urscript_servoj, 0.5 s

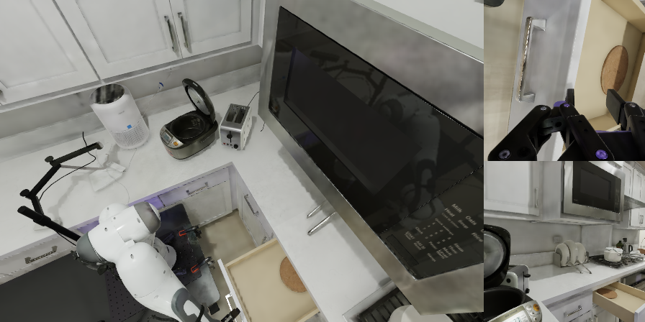R joints -26 5 -51 -143 62 125 -49, 229 -400 -20, 66 17 -73, 71 16 68, 39. Camera 245 -450 1136, 27 52 -81, 88 -47 -1
servoj([-0.4623, 0.0849, -0.8985, -2.4945, 1.0869, 2.1798, -0.8511])
rq_move(141)

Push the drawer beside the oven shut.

servoj([-0.6404, 0.3219, -0.8944, -2.4394, 1.1970, 1.9150, -1.1462])
rq_move(55)
